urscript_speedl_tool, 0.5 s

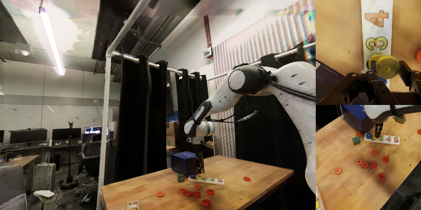R 254 310 875, -1 100 -1, -45 -1 -89, 35. Camera 379, 1 -14 99, 100 5 0

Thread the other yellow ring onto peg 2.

speedl(in_tool([-0.010, -0.009, 0.021, -0.01, -0.01, -0.01]), a=5)
rq_move(255)
